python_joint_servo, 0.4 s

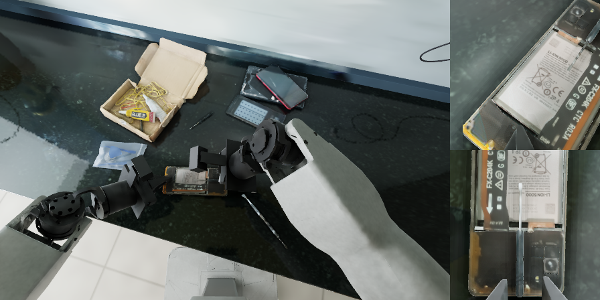R joints 0 -24 33 112 45 -38 80, 369 -9 44, 0 42 -91, 100 1 0, 21. L joints -26 32 -13 -114 2 21 34, 362 128 21, 45 -66 -60, -82 -58 2, 0. Camera 240 -15 524, 38 0 -93, 2 -100 0
right.servo_j([0.002, -0.426, 0.584, 1.959, 0.778, -0.669, 1.389])
right.gripper.move(0.021)
left.servo_j([-0.451, 0.561, -0.230, -1.986, 0.038, 0.371, 0.592])
left.gripper.move(0.000)

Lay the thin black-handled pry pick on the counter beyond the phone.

right.servo_j([0.000, -0.427, 0.588, 1.965, 0.778, -0.671, 1.396])
right.gripper.move(0.022)
